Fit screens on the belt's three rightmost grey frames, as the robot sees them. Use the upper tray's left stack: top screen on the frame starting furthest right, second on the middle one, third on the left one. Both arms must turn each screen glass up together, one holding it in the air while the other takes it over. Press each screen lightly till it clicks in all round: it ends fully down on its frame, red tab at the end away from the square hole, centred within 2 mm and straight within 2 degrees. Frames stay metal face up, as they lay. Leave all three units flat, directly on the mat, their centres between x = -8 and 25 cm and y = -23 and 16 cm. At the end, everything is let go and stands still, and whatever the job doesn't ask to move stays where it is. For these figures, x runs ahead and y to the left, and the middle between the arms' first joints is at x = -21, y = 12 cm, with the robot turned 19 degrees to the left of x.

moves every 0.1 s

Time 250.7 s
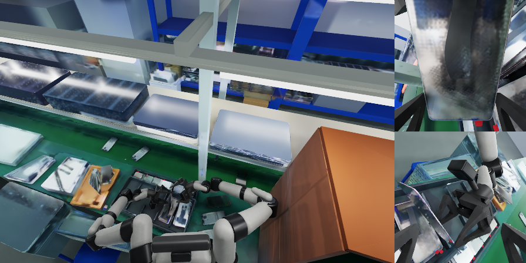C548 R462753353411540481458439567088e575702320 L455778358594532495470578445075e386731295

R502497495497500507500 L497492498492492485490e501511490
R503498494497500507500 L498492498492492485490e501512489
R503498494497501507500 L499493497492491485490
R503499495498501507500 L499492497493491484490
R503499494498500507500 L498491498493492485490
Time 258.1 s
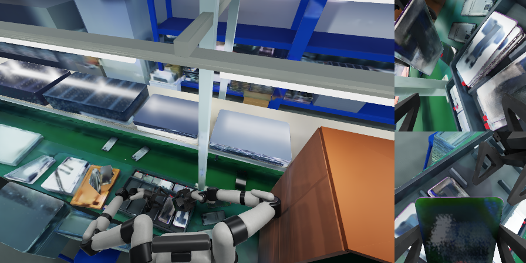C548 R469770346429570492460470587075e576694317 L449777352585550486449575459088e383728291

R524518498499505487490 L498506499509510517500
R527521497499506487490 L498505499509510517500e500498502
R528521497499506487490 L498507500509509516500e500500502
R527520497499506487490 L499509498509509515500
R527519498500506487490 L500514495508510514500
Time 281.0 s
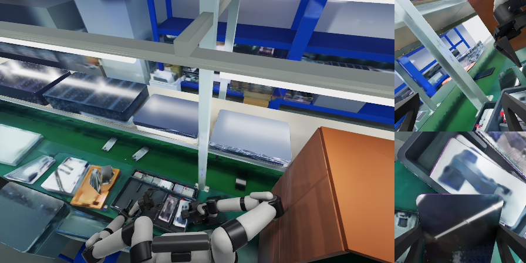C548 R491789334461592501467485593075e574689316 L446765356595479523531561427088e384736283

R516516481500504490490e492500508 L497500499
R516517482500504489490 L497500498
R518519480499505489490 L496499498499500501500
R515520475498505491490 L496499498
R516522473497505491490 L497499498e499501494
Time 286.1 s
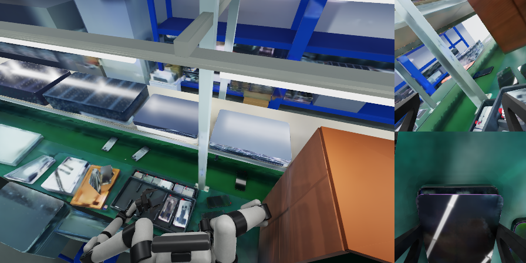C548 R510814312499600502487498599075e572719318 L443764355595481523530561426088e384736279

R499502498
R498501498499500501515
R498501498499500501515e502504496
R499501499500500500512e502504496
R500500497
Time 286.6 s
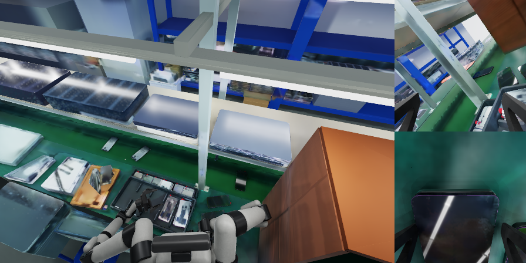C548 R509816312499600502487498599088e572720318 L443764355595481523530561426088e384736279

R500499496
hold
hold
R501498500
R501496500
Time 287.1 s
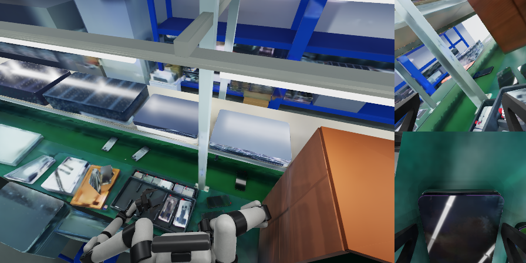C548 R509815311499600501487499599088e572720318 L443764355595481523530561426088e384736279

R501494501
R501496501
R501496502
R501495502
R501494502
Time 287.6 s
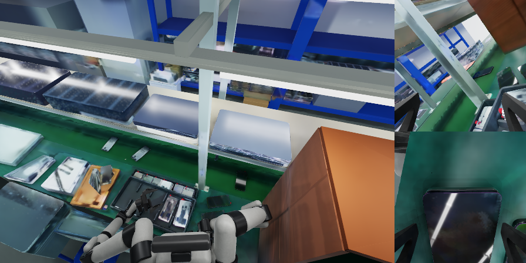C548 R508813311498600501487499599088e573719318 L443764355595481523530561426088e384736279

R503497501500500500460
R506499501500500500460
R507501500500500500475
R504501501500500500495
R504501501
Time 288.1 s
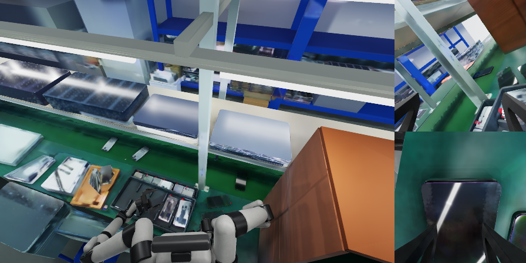C548 R511812312499600501487499599047e574717317 L443764355595481523530561426088e384736279

R505501501
R507501501
R504501501
R505501502e503500496
R506502501501501500500
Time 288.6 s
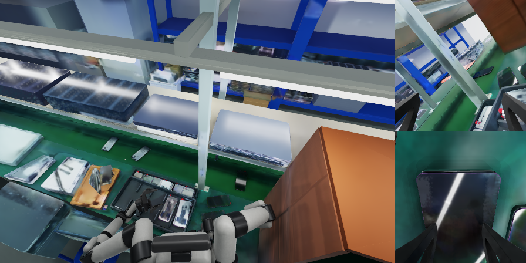C548 R513813312499600502487498599048e575715316 L443764355595481523530561426088e384736279

R507501500
hold
R499502501
R498504501
R499506502
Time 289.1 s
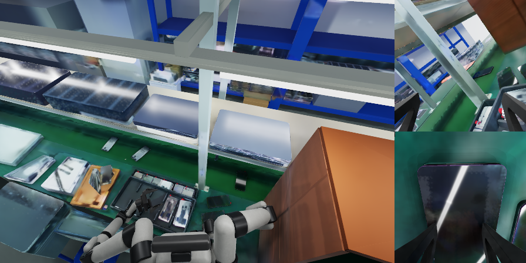C548 R515813312499600501488499599048e576715315 L443764355595481523530561426088e384736279

R499507502
R498507502
R497505501
R498505502
R498506503
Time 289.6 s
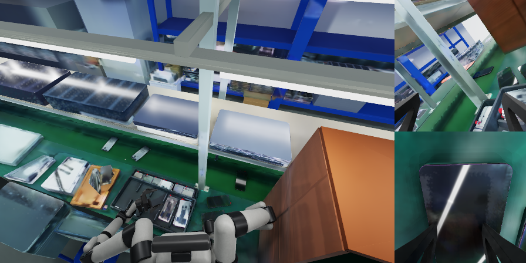C548 R515815311500600501488499599048e576716315 L443764355595481523530561426088e384736279

R498506504
R500500500500500500500
hold
R500499500
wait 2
R500495501
R500490501
R496484501500500500524
R493481500500500500524
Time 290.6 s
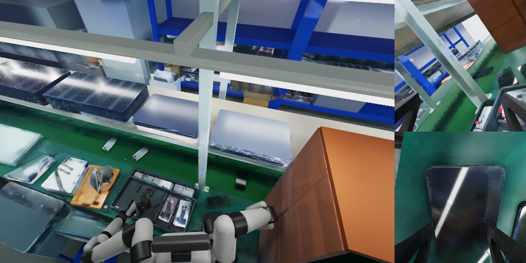C548 R513811310499600500488500599064e576715315 L443764355595481523530561426088e384736279

R486477500500500500531
R481476502501500500520
R485485502501500501510
R492496496
hold
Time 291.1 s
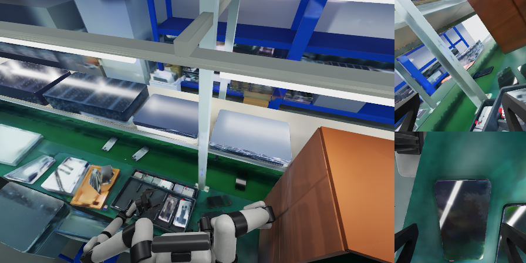C548 R508803310498600501488499599088e575716316 L443764355595481523530561426088e384736279

hold
hold
hold
hold
hold
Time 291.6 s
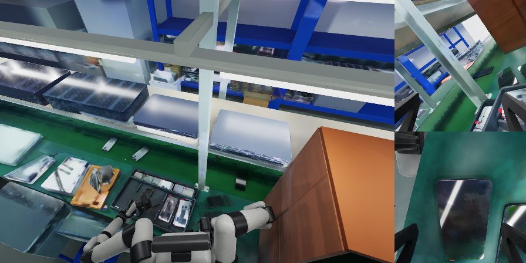C548 R508803310498600501488499599088e575717316 L443764355595481523530561426088e384736279

hold
hold
hold
hold
hold
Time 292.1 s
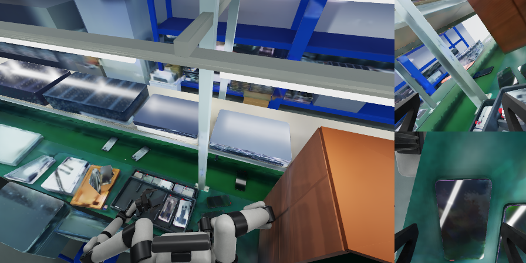C548 R508803310498600501489499599088e575717316 L443764355595481523530561426088e384736279

hold
hold
hold
hold
hold
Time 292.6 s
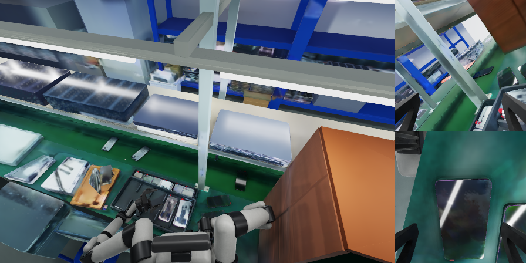C548 R508803310498600501489499599088e575717316 L443764355595481523530561426088e384736279

done
